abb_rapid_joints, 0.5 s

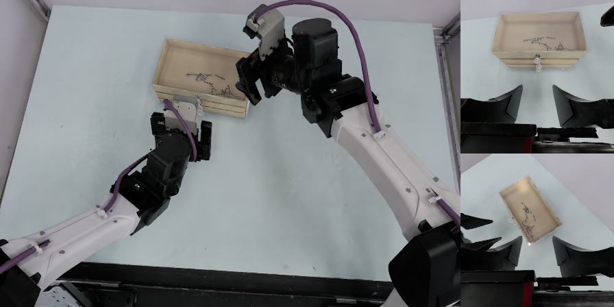R joints 24 117 96 -13 -23 -13, 493 -20 175, 54 67 -51, 77 -64 -2, 70. L joints -35 98 44 24 -25 -13, 394 109 90, 89 -11 -43, -12 -99 -1, 70. Camera 147 1 753, 28 2 -96, 6 -100 0
T_ROB_R: MoveAbsJ [24.0,116.9,96.5,-13.0,-22.8,-13.1], vmax, fine, tool0;
T_ROB_R: g_MoveTo 70.2;
T_ROB_L: MoveAbsJ [-34.8,97.9,44.4,24.3,-25.3,-12.7], vmax, fine, tool0;
T_ROB_L: g_MoveTo 69.6;

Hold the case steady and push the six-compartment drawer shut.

Stop;
